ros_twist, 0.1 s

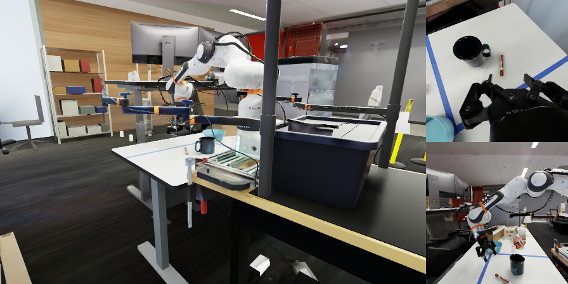R 572 -95 115, -49 34 -80, 56 83 0, 88. Camera -572 866 430, 66 -71 -25, -73 -68 0

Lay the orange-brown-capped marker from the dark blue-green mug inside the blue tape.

finished: true
